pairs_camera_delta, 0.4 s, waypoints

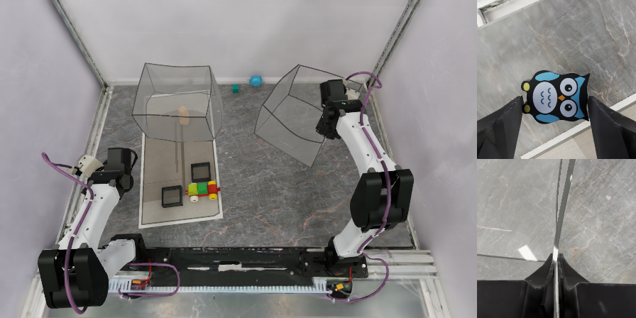R 293 -84 969, 29 -1 96, 86 44 -26, 3. L -410 105 950, -65 12 75, 38 -80 46, 66. Camera 966, -1 -49 -87

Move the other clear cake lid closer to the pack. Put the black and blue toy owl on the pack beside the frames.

R: position x=-92 y=+42 z=-37 rotation rx=+2.6 ry=+10.6 rz=+13.0 grip=-3 | L: position x=+66 y=-32 z=+16 rotation rx=-0.2 ry=+12.3 rz=+20.4 grip=-41
